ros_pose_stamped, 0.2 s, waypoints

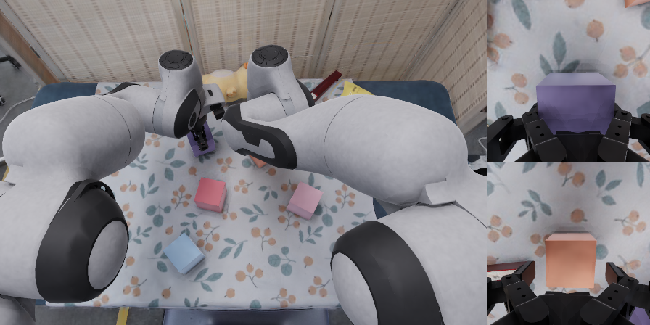R 616 -65 98, 0 0 -100, -59 81 0, 85. L 649 126 56, 0 1 -100, -93 -37 0, 65. Camera 195 -26 871, 41 2 -91, 0 -100 -2
right_pose: {position: {x: 0.6155, y: -0.0651, z: 0.0983}, orientation: {x: 0.308, y: -0.951, z: 0.001, w: 0.002}}
right_gripper: {position: 0.0849}
left_pose: {position: {x: 0.6489, y: 0.1258, z: 0.0560}, orientation: {x: -0.829, y: 0.559, z: 0.002, w: 0.002}}
left_gripper: {position: 0.0645}

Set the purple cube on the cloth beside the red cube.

right_pose: {position: {x: 0.6156, y: -0.0649, z: 0.0981}, orientation: {x: 0.308, y: -0.951, z: 0.001, w: 0.002}}
left_pose: {position: {x: 0.6209, y: 0.1419, z: 0.0911}, orientation: {x: -0.793, y: 0.610, z: 0.001, w: -0.001}}
left_gripper: {position: 0.0244}
